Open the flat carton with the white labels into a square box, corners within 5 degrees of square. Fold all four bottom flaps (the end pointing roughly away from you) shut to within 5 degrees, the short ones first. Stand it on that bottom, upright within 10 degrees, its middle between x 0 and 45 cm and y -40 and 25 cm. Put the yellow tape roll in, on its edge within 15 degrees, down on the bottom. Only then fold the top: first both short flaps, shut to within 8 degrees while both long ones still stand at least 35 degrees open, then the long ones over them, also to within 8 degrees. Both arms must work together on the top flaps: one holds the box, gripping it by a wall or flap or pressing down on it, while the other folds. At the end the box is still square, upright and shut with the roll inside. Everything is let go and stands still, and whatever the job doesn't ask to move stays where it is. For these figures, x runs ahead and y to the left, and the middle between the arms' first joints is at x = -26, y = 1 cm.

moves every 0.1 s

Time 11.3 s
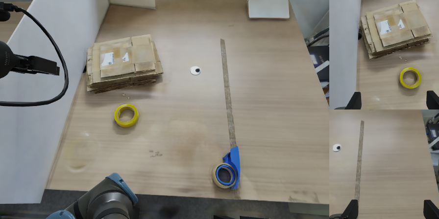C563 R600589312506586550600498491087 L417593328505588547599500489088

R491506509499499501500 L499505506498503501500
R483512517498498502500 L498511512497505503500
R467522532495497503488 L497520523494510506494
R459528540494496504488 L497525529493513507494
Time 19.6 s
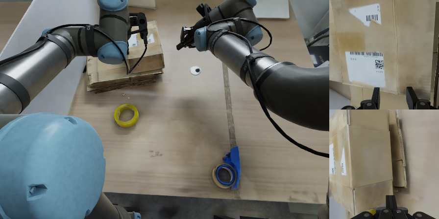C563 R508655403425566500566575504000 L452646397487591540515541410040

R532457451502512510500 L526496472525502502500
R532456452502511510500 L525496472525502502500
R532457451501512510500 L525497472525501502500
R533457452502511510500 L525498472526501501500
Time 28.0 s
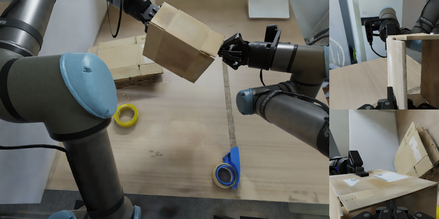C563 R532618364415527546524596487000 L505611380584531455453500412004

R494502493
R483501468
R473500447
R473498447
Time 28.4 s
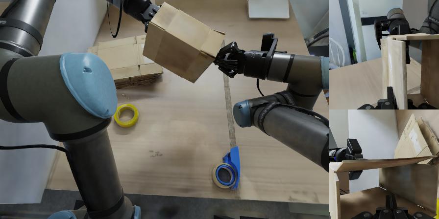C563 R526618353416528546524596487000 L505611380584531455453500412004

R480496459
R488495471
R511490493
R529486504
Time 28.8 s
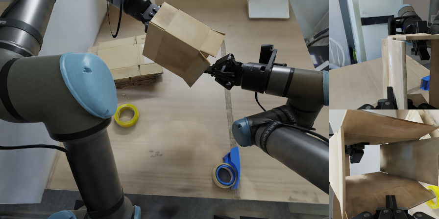C563 R525616345415528546524596487000 L505611380584531455453500412004

R546476516
R548471517
R538461521
R527456522
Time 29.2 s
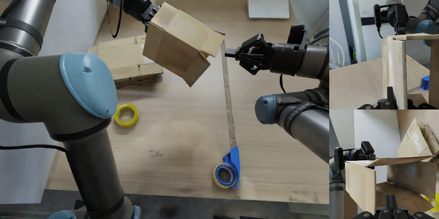C563 R540605351415528546524596487000 L505611380584531455453500412004

R502461520
R486471516
R475498512
R478516510
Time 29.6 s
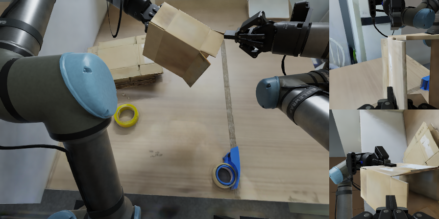C563 R536597357415527546524596487000 L505611380584531455453500412004

R481531510
R480532510
R476529506
R472525502
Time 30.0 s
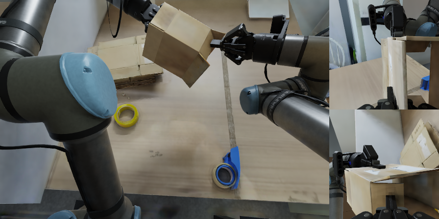C563 R528607360415527546524596487000 L505611380584531455453500412004

R476517497
R483512496
R495519494
R501530494
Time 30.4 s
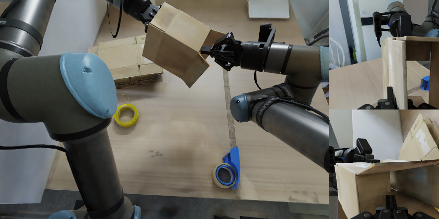C563 R523613358415527546524596487000 L505611380584531455453500412004

R509548493
R512556491
R513563492
R510564493
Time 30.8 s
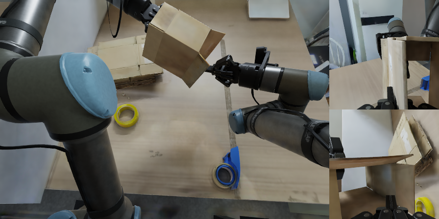C563 R527633355415527546524596487000 L505611380584531455453500412004

R500559499
R490553503
R477532511
R470516515
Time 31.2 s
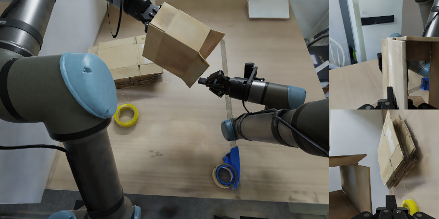C563 R523649357415528546524596487000 L505611380584531455453500412004

R475489512
R485476507
R494463503
R496462502
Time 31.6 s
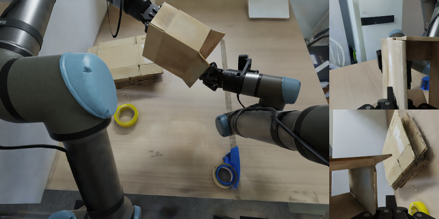C563 R518641359416528546524596487000 L505611380584531455453500412004

R496466502
R496472503
R495482504
R496488504
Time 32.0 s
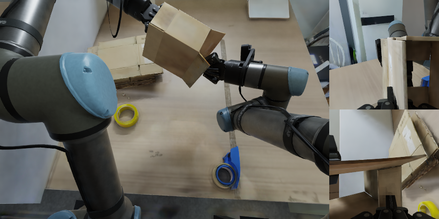C563 R517632360415528546524596487000 L505611380584531455453500412004

R497495502
R498497501
hold
hold
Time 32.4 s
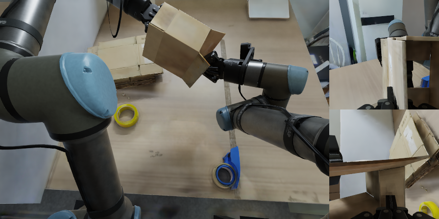C563 R516631361415528546524596487000 L505611380584531455453500412004

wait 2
R513499498
R526499495
R545496499
R553493504
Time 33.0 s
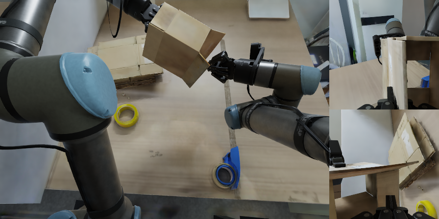C563 R527630360415528546524596487000 L505611380584531455453500412004

R552485524
R544480539
R518482544
R498489536
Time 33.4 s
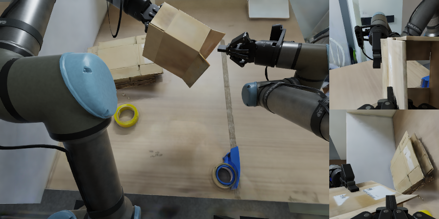C563 R539624372415527546524596487000 L505611380584531455453500412004

R482495513
R480497497
R486500486
R492500488
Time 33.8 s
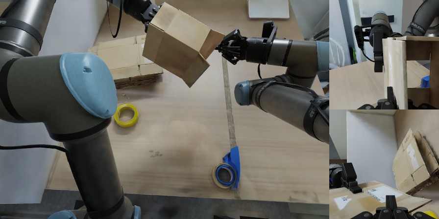C563 R533622372415527546524596487000 L505611380584531455453500412004

R499502488
R499503487
R492501482
R483499478
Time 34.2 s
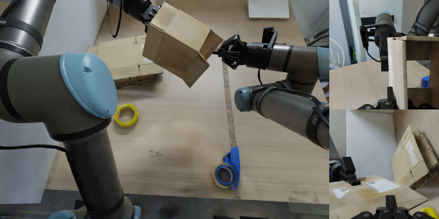C563 R531623367415528546524596487000 L505611379584531455453500412004

R474496480
R472494485
R478495493
R486496496
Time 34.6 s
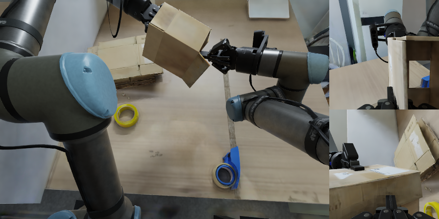C563 R523621362415528546524596487000 L505611379584531455453500412004

R500503487
R509507475
R517512461
R519512455
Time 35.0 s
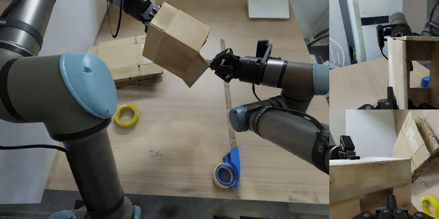C563 R526623353415528546524596487000 L505611379584531455453500412004

R503509446
R486505442
R469498459
R466494480
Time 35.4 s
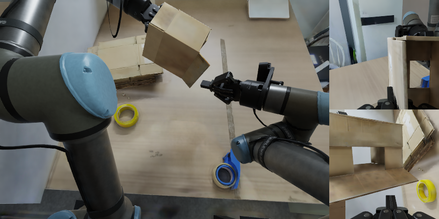C563 R521624335415527546524596487000 L505611379584531455453500412004

R477493506
R490495517
R504498521
R507501514
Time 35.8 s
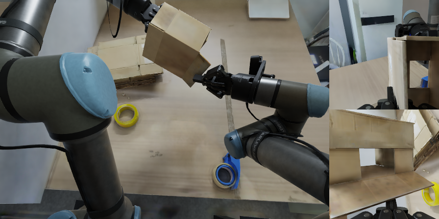C563 R517622340415527546524596487000 L505611380584531455453500412004

R512503511
R512503511
R511501520
R508500527
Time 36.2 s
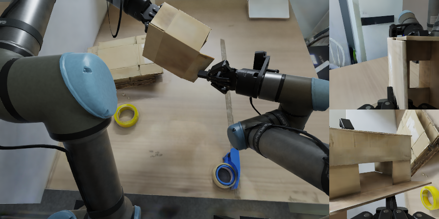C563 R521622345415527546524596487000 L505611380584531455453500412004

R501497533
R495496531
R492495522
R493498514
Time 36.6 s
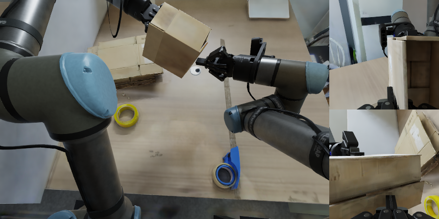C563 R519621355415527546524596487000 L505611380584531455453500412004

R496500505
R499501503
hold
hold
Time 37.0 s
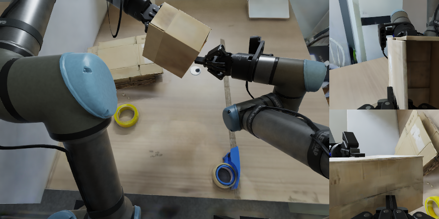C563 R519620356415527546524596487000 L505611380584531455453500412004

R512497494
R524494487
R535489481 L500502499499498502496
R537489480 L499505498498495505496
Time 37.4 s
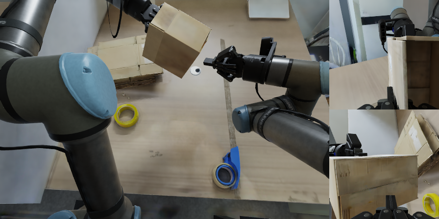C563 R527618352415528546524596487000 L505612379584532456454499411004

R539489479499500499500 L498512495496488512496
R539492477498500498500 L496516494495483516496
R529503480496500492500 L496519492494479520496
R519515482493501487500 L495519492494479521496
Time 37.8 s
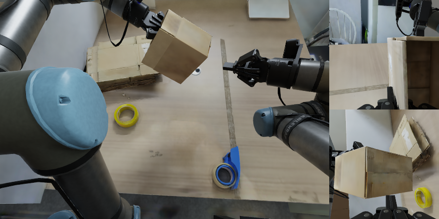C563 R540617344417534545530594483000 L504618377583547471475486404004

R506525488491501484500 L495521491494479522496
R499527491491501484500 L496522490494479521496
R494529494491501484500 L496522490494479521496
R494529493491501483500 L496521490494479521496
